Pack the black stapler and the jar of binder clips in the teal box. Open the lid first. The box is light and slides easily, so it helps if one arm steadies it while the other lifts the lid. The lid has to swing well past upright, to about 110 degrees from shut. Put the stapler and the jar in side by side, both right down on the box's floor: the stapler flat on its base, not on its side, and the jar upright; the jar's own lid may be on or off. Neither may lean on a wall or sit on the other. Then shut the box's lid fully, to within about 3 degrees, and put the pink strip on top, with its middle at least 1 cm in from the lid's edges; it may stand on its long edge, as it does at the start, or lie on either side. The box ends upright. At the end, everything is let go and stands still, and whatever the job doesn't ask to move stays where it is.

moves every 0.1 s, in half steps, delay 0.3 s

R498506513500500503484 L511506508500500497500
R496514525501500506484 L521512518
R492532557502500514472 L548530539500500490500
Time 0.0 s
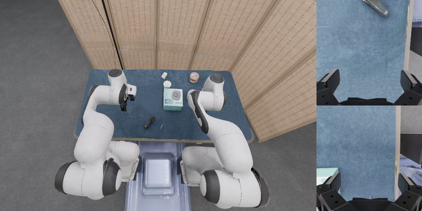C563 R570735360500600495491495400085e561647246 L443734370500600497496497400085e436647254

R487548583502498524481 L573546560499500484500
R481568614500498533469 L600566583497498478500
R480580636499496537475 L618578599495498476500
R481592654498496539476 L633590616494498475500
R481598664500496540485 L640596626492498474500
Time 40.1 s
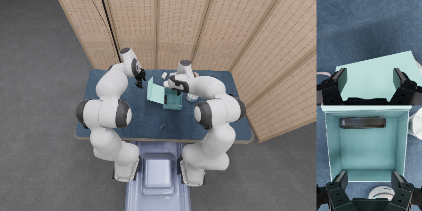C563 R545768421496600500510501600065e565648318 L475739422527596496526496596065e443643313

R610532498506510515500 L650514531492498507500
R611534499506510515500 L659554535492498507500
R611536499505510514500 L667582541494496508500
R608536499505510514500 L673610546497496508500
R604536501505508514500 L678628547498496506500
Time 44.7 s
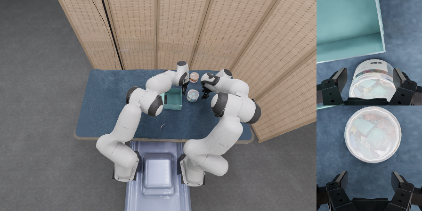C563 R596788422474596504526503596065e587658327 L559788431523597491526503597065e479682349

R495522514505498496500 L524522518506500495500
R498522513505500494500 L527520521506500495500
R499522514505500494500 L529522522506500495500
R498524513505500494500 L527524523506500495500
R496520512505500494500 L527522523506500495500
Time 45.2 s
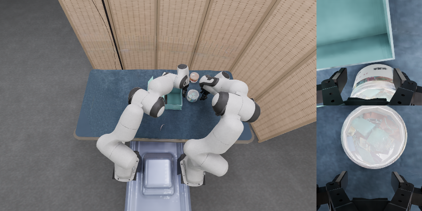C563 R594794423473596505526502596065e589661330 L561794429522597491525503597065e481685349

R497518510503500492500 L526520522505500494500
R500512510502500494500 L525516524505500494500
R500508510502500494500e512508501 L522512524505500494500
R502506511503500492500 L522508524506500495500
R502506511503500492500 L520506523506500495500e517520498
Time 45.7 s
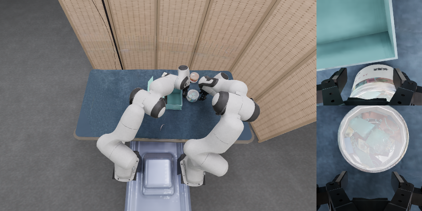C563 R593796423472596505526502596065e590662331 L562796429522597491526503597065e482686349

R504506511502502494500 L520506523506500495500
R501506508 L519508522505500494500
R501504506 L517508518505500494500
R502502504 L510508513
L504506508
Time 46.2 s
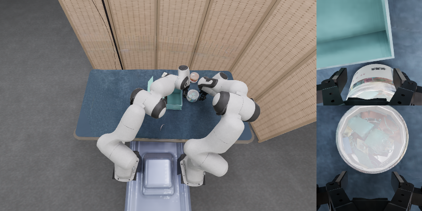C563 R593796424475597506526501597065e591662331 L563796430523597492525502597065e483688349

L502500504
hold
L500496500
L500496497
L498498496
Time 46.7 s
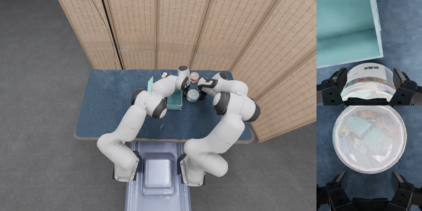C563 R593797425475597506526500596065e592663331 L565798432525597494526500597065e484690349

L498500496
L498500496
L497500498
L495500496
L497498498
L498500496
L498500496
L498498496
L498498496
L498500496
L498500496
R489500502 L508498493
R479500504 L517496490
R471500505500500503500 L527494488498500499500
R467498507 L532492487498498496500
R467498507500500503500 L536490489499498494500
R461498508 L542488487498498493500
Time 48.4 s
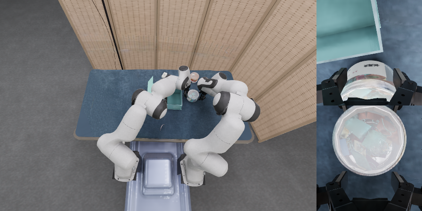C563 R591797425475597506526501597065e591663331 L566797431525597494526499596065e484690349

R460494510501500506500 L544484485498498493500
R460490510 L545480484498498493500
R460480510 L545470484498498493500
R460470510 L545460484498498493500e515492484
R460454510 L545444484498498493500e514484481
R460440507 L546432482498500493500
R456426502499504504500 L543422480496506492500
R451420498498508506500 L540416477495510494500
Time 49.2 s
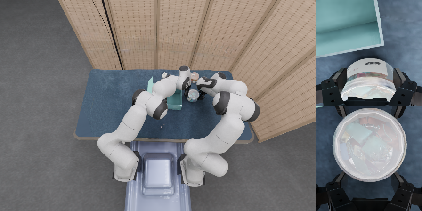C563 R591795426475597507525500597065e590662330 L567795432526596495525499597065e485688348

R442416494500518507500 L531414476495520494500
R434414488501526506500 L525414474495528494500
R426414482502536507500 L517418470494538495500
R419414478502542507500 L511420468491544496500
R413416479504548505500 L505424466492548497500
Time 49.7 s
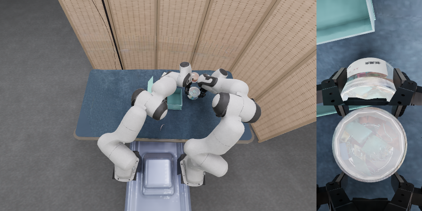C563 R590785426476597508530500595065e587657326 L566785433526596494530498595065e484685346

R409420481505550504500 L504428465492552497500
R405426483508552503500 L499436464492554497500
R402430486509554502500 L496442462492556497500
R398436488512554501500 L493450460492556497500
R399440491512554501500 L490456457491556496500
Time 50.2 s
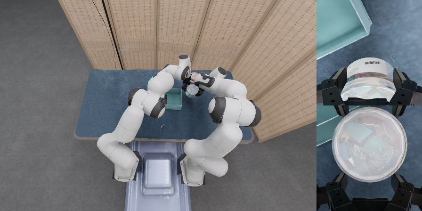C563 R581774421478597512554502584065e578649317 L560774434523596487554499584065e480681347

R398446493513554502500 L487464455490554497500
R400450497513552502500 L483468452490552497500
R400456500513552502500 L483474450488552499500
R403460502515550504500 L481480448490550500500
R405464506516550502500 L480486447490550500500
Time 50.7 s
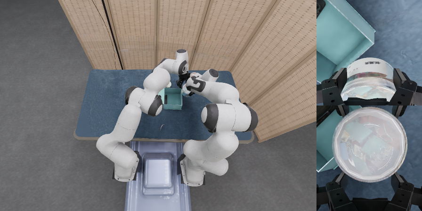C563 R566768415484597518579502561065e568644307 L550768435517596480579498561065e476680349

R408466508516548502500 L481488446488548499500
R413468509514548501500 L479494444487548500500
R416470512514546501500 L479496442487546500500
R421472515516544502500 L481498443488546503500
R430474517516542502500 L483498442488542503500
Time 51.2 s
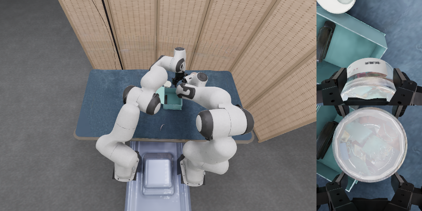C563 R551767411490597522594501535065e562642303 L542767434510596476594499535065e474680350

R447472520515530504500 L491498443488532503500
R455472523515526504500 L492498444488528503500
R461472525515524504500 L494498445488524503500
R462472527515522504500 L494496445488524503500
R468472529515518504500 L494496448488518503500
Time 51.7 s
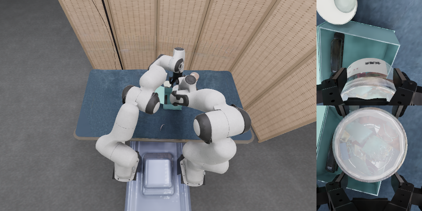C563 R541768409496597524599501513065e560642302 L537769433504596474599499513065e473680350

R473472529515516504500 L494496448489516504500
R473472529515516504500 L493496450489516504500
R473474529515516504500 L493496450489518504500
R475474529515514504500 L493494450489514504500
R477474530514512505500 L492494451488514506500
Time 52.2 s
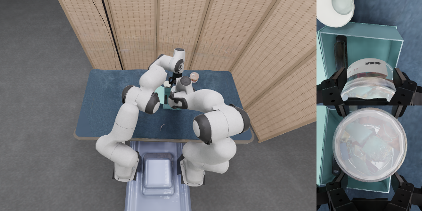C563 R538769408499597524600500503065e559642301 L536769432502596473600499503065e473680350

R479474531512512504500 L492492451488512506500
R483474532512508504500 L493492452488510506500
R487474533512504504500 L495492454489506504500
R490474533512502504500 L495492454489504504500
R492474534512502504500 L495492454489502504500
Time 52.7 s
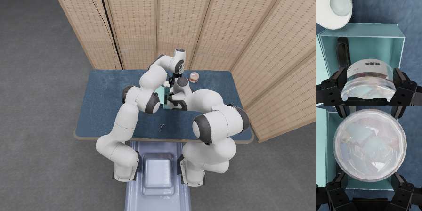C563 R535769407502597525600500495065e559642301 L535770432500596473600499495065e473679350

R492474534512500504500 L495492454489502504500
R492474534512500504500 L497490455489502504500
R492474534511500506500 L497490455489502504500
R492474534511500506500 L497490455491502506500
R491482531511502506500 L496496452489502504500
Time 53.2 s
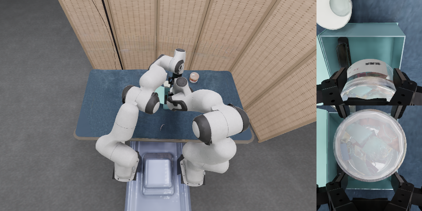C563 R535769407502597525600500494065e559642302 L535770431500596473600499495065e473680351

R488490529511502506500 L496502449489504504500
R490510530511502506500 L496522449489504504500
R490528533511500506500 L496538452491502506500
R493550535511500506500 L499562454491502506500
R495566539510500507500 L501578456491502506500
R497574540508500506500 L503588457491502506500
R496576542507502508500 L501590458491502506500
R497566548507502508500 L501580463492502504500
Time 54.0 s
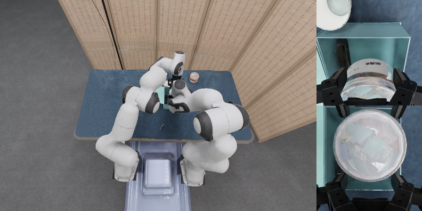C563 R534776406503596527600498494065e561644308 L534777430500596472600499495065e473681351

R496556552508502506500 L501568466492502504500
R497540553509502504500 L501552468492504504500
R496528555509502504500 L501540468492504504500
R498512556509502504500 L501526468492504504500
R499502557509502504500 L503518470494504505500
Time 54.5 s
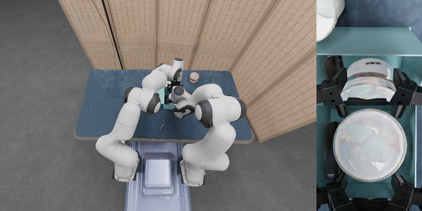C563 R534793404503597525600499494065e565650321 L534794429499596471600499495065e475686354

R499492557510502503500 L503510470495504504500
R501486556510502503500 L504506468492502504500
R501486556509502504500 L504504468492502504500
R500486553509500504500 L503504467492502504500
R500486553509500504500 L503504467492502504500
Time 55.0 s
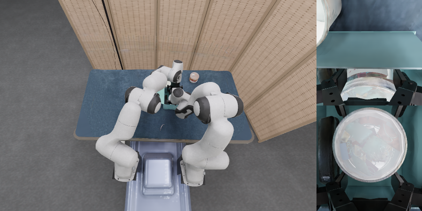C563 R534796405503597525600499494065e565652325 L534796429499596472600499495065e475688354

R500486553509500504500 L503504467492502504500
R500486553509500504500 L503504467492502504500
R500486553509500504500 L503504467492502504500
R499488547506500505500 L503506472496502505500
R499492542504500505500 L503506480500502503500
R500496530496500505500 L503504492508502503500
R498500516492500504500 L503502502514502501500
R498502503489500502500 L503496512516502502500
R497502488487500500500 L501494521517500500500
R498500486490498500500 L501490521514500501500
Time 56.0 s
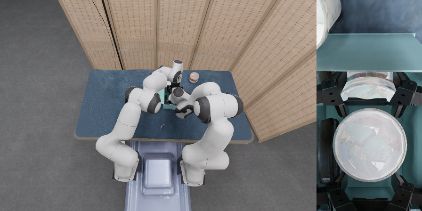C563 R534796405502597524600500493065e565652325 L534797430500597474600499494065e475688354

R499498484493498500500 L500490520512500501500
R502494487 L496486515508500503500
R504488488 L494484511508500503500
R506472489 L494468511506500505500
R508454489 L493452510506500505500
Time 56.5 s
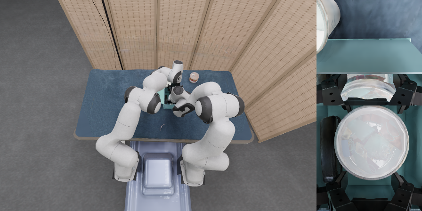C563 R532796405501598521600501493065e566652325 L535796432501598478600498494065e475686353

R510420483 L492420514506500505500
R514392475 L491396516504500505500
R516374462499498494500 L489378522502500507500
R520368450499498492500 L490372530502498507500
R525388444500498490500 L477370533502502504493
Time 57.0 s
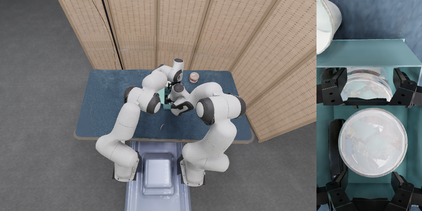C563 R530789406498598519600504492065e565649319 L536788434502598480600497493065e474683352

R528408443500498490500 L466372535503506502493
R529442452500498490500 L438368529504520495488
R527470461500498493500 L413362522504530491493
R521488469 L386358509506544485489
R518498473 L368356493507552478493
